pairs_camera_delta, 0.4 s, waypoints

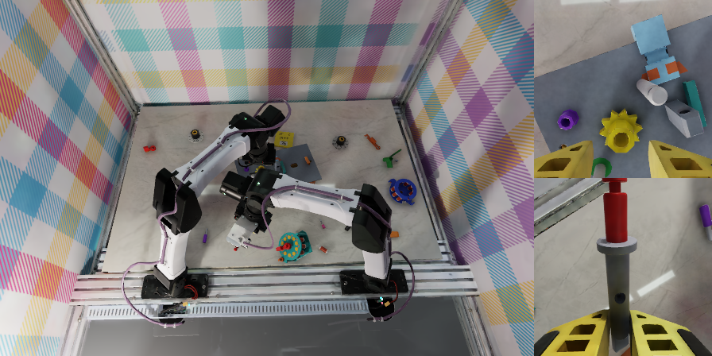R -53 146 874, -21 56 81, -87 -48 10, 11. L -21 -57 941, 5 23 97, 100 3 -6, 34. Camera 959, -1 -49 -87

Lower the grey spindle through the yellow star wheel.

R: position x=+33 y=-73 z=+19 rotation rx=-1.4 ry=+0.8 rz=+13.4 grip=-11 | L: position x=-96 y=-27 z=-53 rotation rx=-7.3 ry=+8.9 rz=-16.2 grip=+1
